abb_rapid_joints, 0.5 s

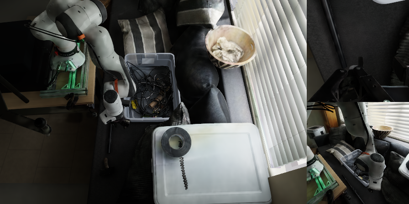R joints -37 46 -12 -125 39 173 21, 290 -436 -103, 1 -10 -100, 97 -25 3, 50. Camera 472 -909 1149, 2 45 -89, 100 -6 0
MoveAbsJ [-36.6,45.7,-12.2,-125.2,39.1,172.9,21.1], vmax, fine, tool0;
g_MoveTo 50.1;

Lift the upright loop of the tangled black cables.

MoveAbsJ [-25.0,43.5,-15.7,-127.1,41.2,169.8,34.0], vmax, fine, tool0;
g_MoveTo 49.7;
